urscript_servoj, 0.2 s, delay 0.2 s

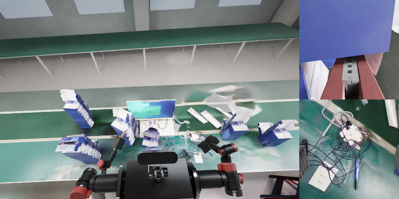R joints 112 -58 -74 -139 41 124 -19, 316 -411 325, 59 -1 -81, 46 -81 35, 70. L joints -59 -96 92 -125 -109 30 21, 415 256 358, 87 -43 26, -24 11 97, 0. Camera -94 25 1356, 66 0 -75, -3 -100 -3
servoj([1.9471, -1.0172, -1.2899, -2.4297, 0.7159, 2.1697, -0.3305]) # right
rq_move(0) # right
servoj([-1.0218, -1.6763, 1.6064, -2.1761, -1.9006, 0.5255, 0.3682]) # left
rq_move(255) # left

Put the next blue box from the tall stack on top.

servoj([-0.9630, -1.6903, 1.5426, -2.1913, -1.9628, 0.6006, 0.4045]) # left
